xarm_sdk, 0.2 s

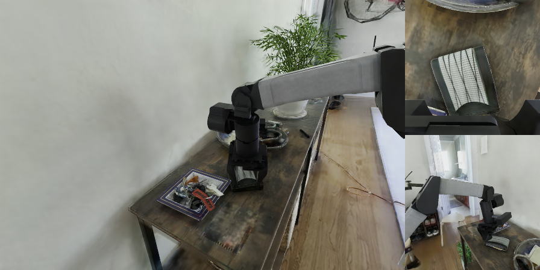R 465 20 27, 7 -26 -96, -94 -34 2, 51. Camera 299 437 393, 53 -73 -43, -83 -56 -7
arm.set_servo_cartesian([465.4, 19.7, 27.0, 178.5, -15.3, -69.7])
arm.set_gripper_position(584)

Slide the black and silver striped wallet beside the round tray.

arm.set_servo_cartesian([464.1, 9.0, 20.9, 177.0, -17.4, -69.9])
arm.set_gripper_position(589)
